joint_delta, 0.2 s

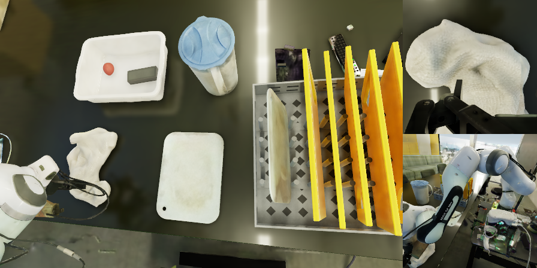R joints 42 54 5 -90 -7 144 47, 478 492 59, 1 0 -100, -5 100 0, 88. Camera 453 -195 906, 25 24 -94, 6 -97 -24

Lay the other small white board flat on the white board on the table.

R500495500492499501501500
